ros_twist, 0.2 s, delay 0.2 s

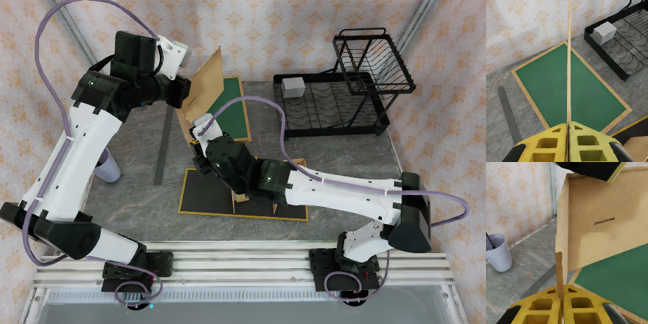R 239 101 315, 75 59 -29, 62 -79 0, 2. L 366 131 372, 69 -38 -61, -49 -87 -1, 2. Camera -131 -2 854, 49 -1 -87, -2 -100 0

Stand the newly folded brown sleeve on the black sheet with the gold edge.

right_twist: {linear: {x: -0.001, y: -0.035, z: 0.010}, angular: {x: 0.00, y: -0.04, z: 0.07}}
right_gripper: {position: 0.000}
left_twist: {linear: {x: 0.000, y: -0.021, z: -0.017}, angular: {x: 0.01, y: 0.08, z: -0.22}}
left_gripper: {position: 0.000}
